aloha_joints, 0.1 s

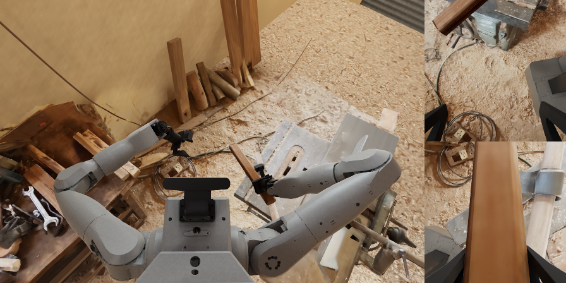R joints 51 -126 2 130 -106 7 -25, 386 -308 136, 47 18 -87, 36 -93 0, 52. L joints 62 50 -77 -97 30 21 60, 548 55 223, -13 -65 -75, -98 21 -1, 89. Camera -95 -22 1397, 50 -3 -86, -2 -100 3
[1.080, 0.866, -1.337, -1.692, 0.516, 0.361, 1.054, 0.99, 0.895, -2.205, 0.029, 2.273, -1.858, 0.127, -0.430, 0.58]

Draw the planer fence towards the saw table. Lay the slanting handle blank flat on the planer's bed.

[1.049, 0.881, -1.305, -1.697, 0.510, 0.365, 1.056, 1.00, 0.847, -2.128, 0.106, 2.320, -1.882, 0.183, -0.516, 0.13]
